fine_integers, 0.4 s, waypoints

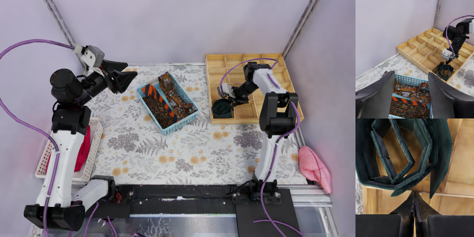R 418 -257 70, -2 47 -88, 99 15 6, 0. L 305 169 451, 70 -71 8, -71 -70 2, 47. Camera -171 -1 960, 50 2 -87, 1 -100 -2
41804,-25692,6961,-17936,-21084,-5066,0,30520,16945,45100,16777,-6826,18057,4722

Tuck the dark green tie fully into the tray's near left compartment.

41868,-27015,7304,-17771,-21210,-4925,0,30571,16995,45126,16785,-6882,18042,4699
